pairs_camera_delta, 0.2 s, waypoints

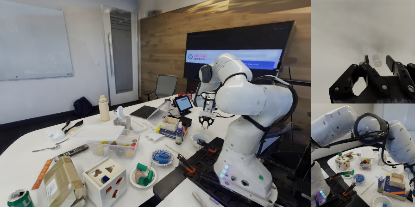R 464 219 1268, -3 95 33, -90 -16 40, 45. Camera 658, 3 -94 -34

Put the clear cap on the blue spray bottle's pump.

position x=+2 y=+11 z=+15 rotation rx=+0.6 ry=+0.5 rz=+0.6 grip=-1
